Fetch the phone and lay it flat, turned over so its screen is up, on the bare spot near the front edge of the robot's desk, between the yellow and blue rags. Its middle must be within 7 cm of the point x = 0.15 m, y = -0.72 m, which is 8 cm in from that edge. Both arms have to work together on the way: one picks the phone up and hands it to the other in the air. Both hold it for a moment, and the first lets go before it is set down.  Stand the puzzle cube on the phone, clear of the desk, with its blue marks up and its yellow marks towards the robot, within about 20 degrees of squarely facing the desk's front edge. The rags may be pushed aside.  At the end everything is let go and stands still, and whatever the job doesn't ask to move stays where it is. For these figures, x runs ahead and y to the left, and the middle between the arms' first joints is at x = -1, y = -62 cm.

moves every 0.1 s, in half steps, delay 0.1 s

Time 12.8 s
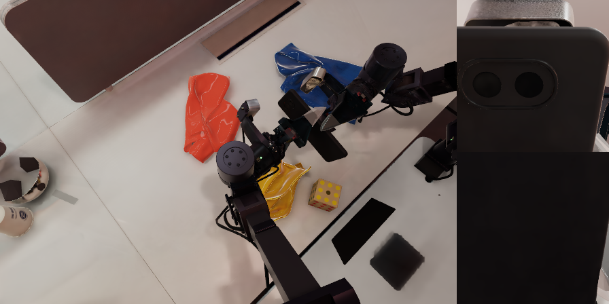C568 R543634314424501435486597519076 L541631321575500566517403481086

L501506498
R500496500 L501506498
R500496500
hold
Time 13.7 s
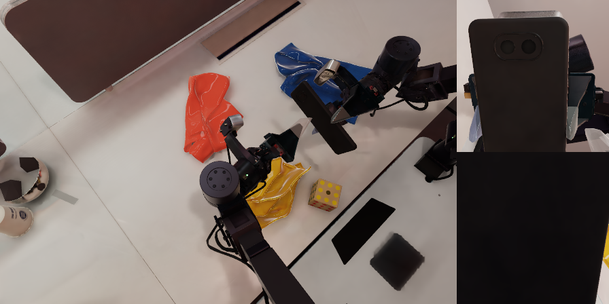C568 R552636319420510441495597525076 L529631310566501576526406479088

R540568505518514457490 L444508455521454537500
R543568504526510453490 L450510463518452538500
R543564502530508452490 L448510464516450540500
R548566501535500450490 L454510470511458534500
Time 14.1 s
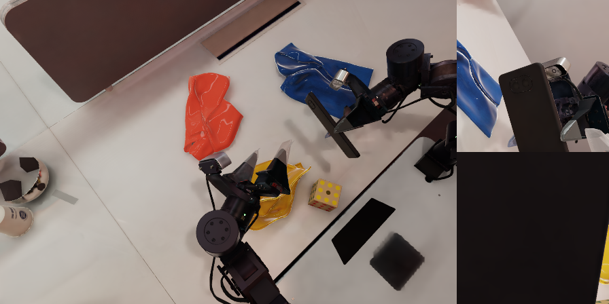C568 R559647320421541453523589539076 L519632301539503592555419479088

R551568502538496446490 L462510479507466527500
R551566502542490448490 L478508490500480515500
R551564502542486448490 L490506497498492506500
R551560502540480449490 L496506501
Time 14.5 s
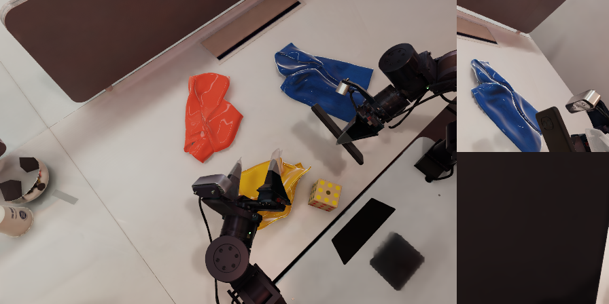C568 R567657321441573467545564562076 L515633298525505597567427486088

R551556502540478449490 L495502503
R551554502537474450490 L498502501
R551552504537472450490
R550558506537468450490
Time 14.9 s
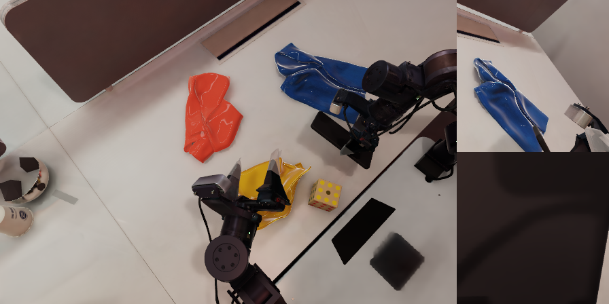C568 R574666322469593481547532582076 L515633298525505597567427486088

R550564506535468450490
R548574505529472456490
R542578506523476463490
R532572505515486477490
